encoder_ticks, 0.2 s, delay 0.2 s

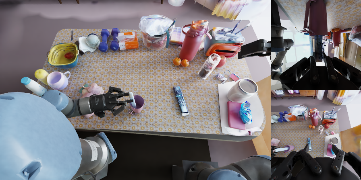R joints -72 -55 -113 -77 83 15, 374 -334 412, 44 1 -90, 0 -100 -1, 88. L joints -52 -86 -147 -119 24 -8, 325 56 176, 26 -96 -5, 97 26 1, 30. Camera 78 5 757, 44 4 -90, 5 -100 -3
1227,1423,766,1170,2989,2221,88,1459,1065,377,691,2319,1963,30

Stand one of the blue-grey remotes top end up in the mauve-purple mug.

1227,1423,766,1170,2989,2221,88,1463,1034,365,730,2323,1966,0
